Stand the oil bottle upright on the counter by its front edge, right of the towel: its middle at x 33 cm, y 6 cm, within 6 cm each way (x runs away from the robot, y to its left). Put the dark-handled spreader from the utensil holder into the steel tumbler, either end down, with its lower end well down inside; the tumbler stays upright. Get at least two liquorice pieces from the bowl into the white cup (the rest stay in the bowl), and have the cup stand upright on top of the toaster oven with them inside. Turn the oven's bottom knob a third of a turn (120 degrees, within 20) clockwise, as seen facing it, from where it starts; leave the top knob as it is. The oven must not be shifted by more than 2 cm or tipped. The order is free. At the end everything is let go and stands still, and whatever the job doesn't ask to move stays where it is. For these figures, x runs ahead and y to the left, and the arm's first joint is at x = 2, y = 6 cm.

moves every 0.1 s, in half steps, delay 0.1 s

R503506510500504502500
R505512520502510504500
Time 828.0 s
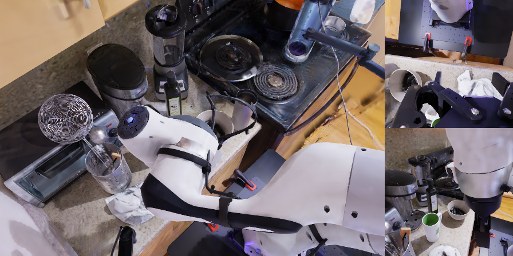C559 R500687318530595504439522424088e586596272

R511524545504522508487
R516538569505532512487
R518534563505528510490
R522538571507532512490
R522540577509536514490
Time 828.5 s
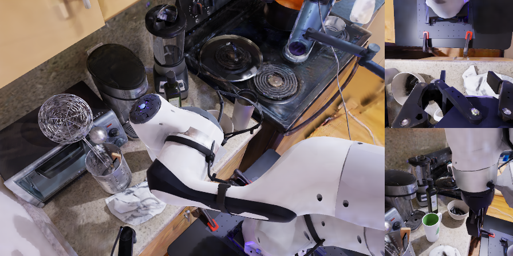C559 R500691325526597501429520432074e585596271

R522536569509532512493
R526540575509534512490
R524542579509536512490
R522538569509532510493
R524540575509534510491
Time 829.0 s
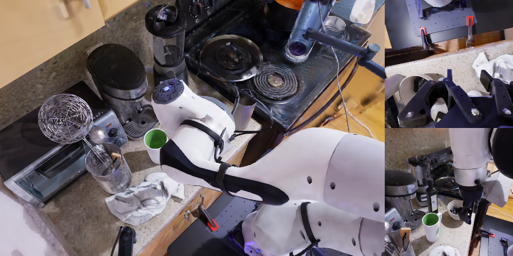C559 R503697338518598499415515449055e582595270

R524544579509536512491
R522538569509532510493
R526542573507534510489
R524544579509536512489
R524538569507532510492
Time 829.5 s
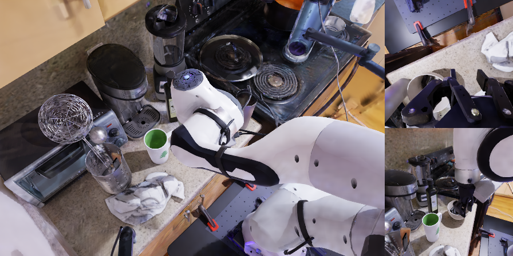C559 R506704350510599500406509468039e577593272

R526542573507534510490
R526544579507536510490
R524538569506532508493
R526542573506534508500
R524544577507536510500
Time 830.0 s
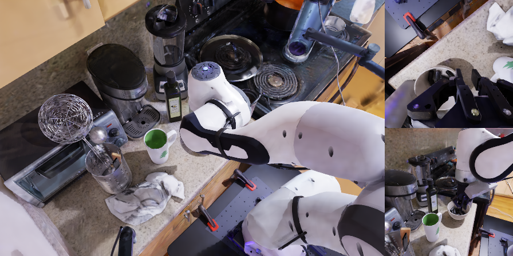C559 R509710363502600502401503489024e571591278

R522538567506532508500
R524542569507534510500
R522542571507536510500
R522538565505532510500
R519536559503530510500
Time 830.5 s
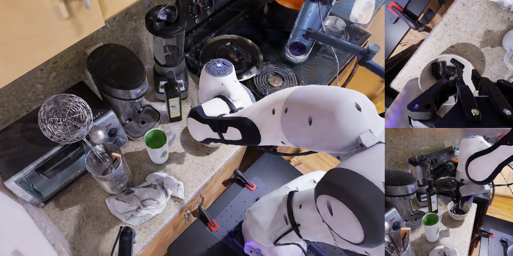C559 R512717376497600506400496509024e566588286

R515530553502526508500
R509524548502524508500
R506520542502522508500
R504516534500518508500
R506514528500516506500
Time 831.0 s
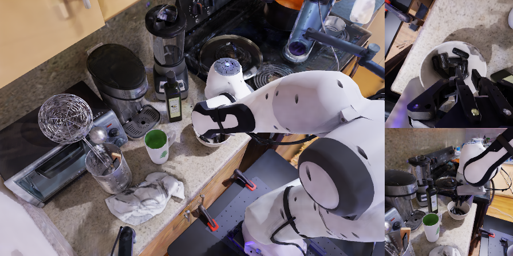C559 R514722384493599509403491522024e562588295

R505512526500514506500
R505510524500512506500
R505510524500512506500
R505510524502512504500
R505508518500510504500
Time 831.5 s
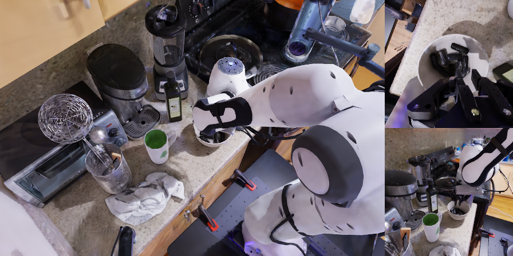C559 R515724388491599510405489528024e561588299

R503506512500508502500
R502502508500506502500
R502500508
R502500506
R504500506
R502500506
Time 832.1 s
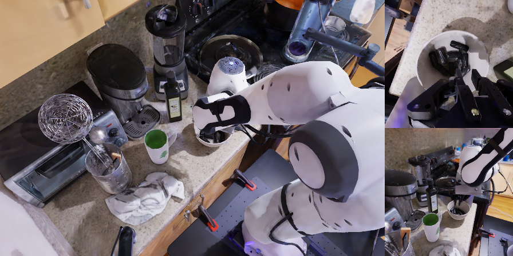C559 R515725389491599510405488530024e560588300

R502500504
hold
hold
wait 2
R498512500
R498524500502500500500
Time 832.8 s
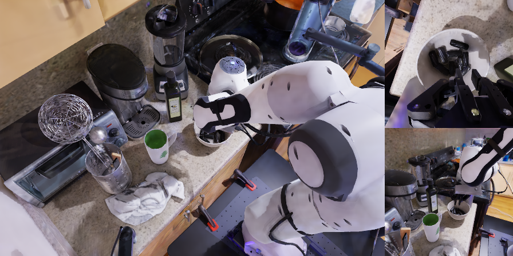C559 R515725390491599511406488532024e560588301

R494550502506500500500
R492570500508502500500
R494562494
R494562492
R492554494504498498500
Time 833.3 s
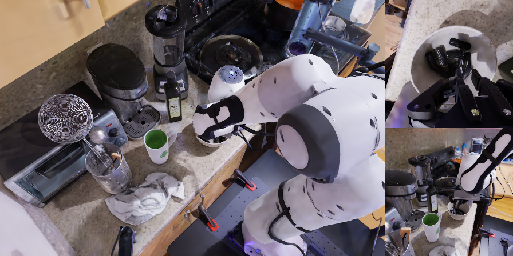C559 R515733391490598514407486533024e556589309

R492542496
R494538494
R494532494
R494530496
R494526498
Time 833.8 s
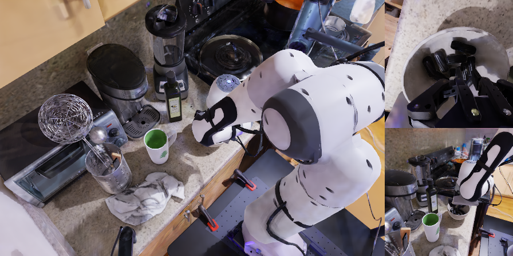C559 R514741392490598516407486533024e552591317

R492522498
R492520498
R492518498
R492516498
R494516496
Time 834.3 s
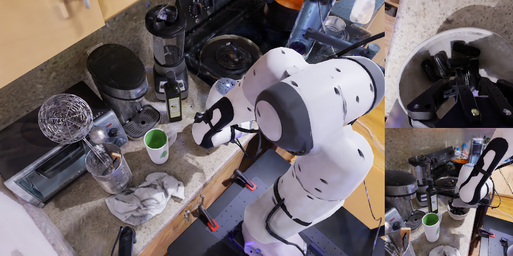C559 R514745392491598516407486533024e550592321

R494514496
R494510496
R494506496
R494504494
R494504494
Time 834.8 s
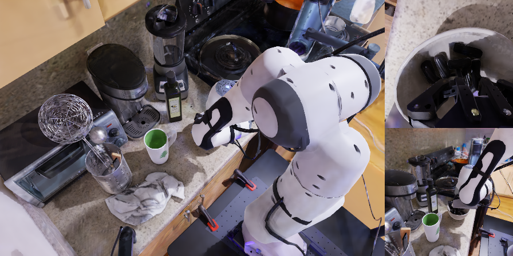C559 R514746392491598516407486533024e550593323

R496504494
R496504496
R498502496
R498502496
R500502496
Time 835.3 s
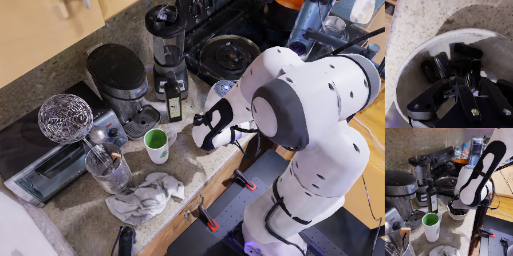C559 R514747392491598516406486531024e550593323

hold
hold
hold
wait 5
R500502498500500500476
R500502498500500500476
